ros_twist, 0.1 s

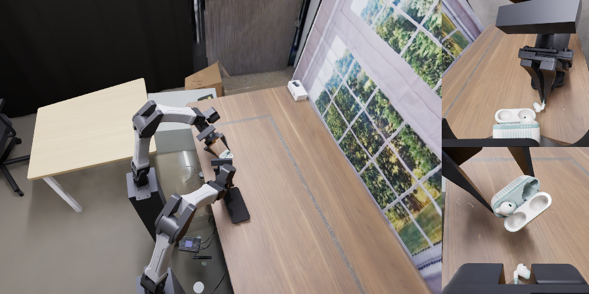R 399 132 33, 33 74 -59, 94 -31 13, 3. L 416 239 100, 39 -84 -38, -88 -23 -41, 57. Camera 191 -502 1197, 16 57 -80, 96 -27 0

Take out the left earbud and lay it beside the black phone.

right_twist: {linear: {x: -0.003, y: 0.002, z: 0.005}, angular: {x: 0.00, y: 0.00, z: 0.00}}
right_gripper: {position: 0.000}
left_twist: {linear: {x: 0.000, y: 0.000, z: 0.000}, angular: {x: 0.00, y: 0.00, z: 0.00}}
left_gripper: {position: 0.016}
